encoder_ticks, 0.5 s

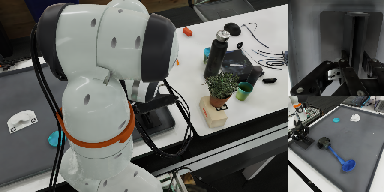R joints -47 4 15 -155 3 160 -37, 343 -210 38, -1 2 -100, -2 100 2, 28. Camera -207 -11 869, 60 -22 -77, -34 -94 0
1509,2090,2224,281,2081,3871,1627,28

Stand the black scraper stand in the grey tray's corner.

1515,2118,2208,287,2032,3899,1675,0
